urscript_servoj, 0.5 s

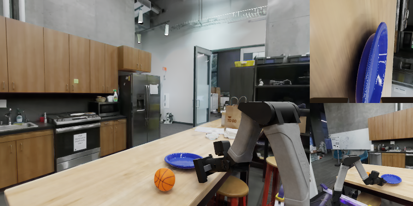R joints -41 115 45 43 -22 -100, 392 -307 41, 87 -26 -41, 39 -12 91, 5. Camera 84 473 406, 61 -79 -7, -79 -62 2
servoj([-0.7110, 2.0030, 0.7859, 0.7591, -0.3827, -1.7529])
rq_move(238)

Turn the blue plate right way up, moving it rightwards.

servoj([-0.7155, 2.0059, 0.7703, 0.7348, -0.3754, -1.7539])
rq_move(255)
